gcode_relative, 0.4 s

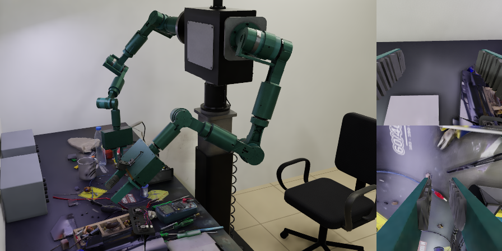R 358 -324 72, 1 5 -100, -99 -15 -1, 20. L 566 452 342, 76 -1 -65, -2 -100 -1, 80. Base. Camera 774 1423 900, -39 -85 -34, -91 42 0

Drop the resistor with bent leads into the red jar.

T1 G91 G1 X22.6 Y11.4 Z10.5 A-2.7 B0.3 C-8.6 S19.9
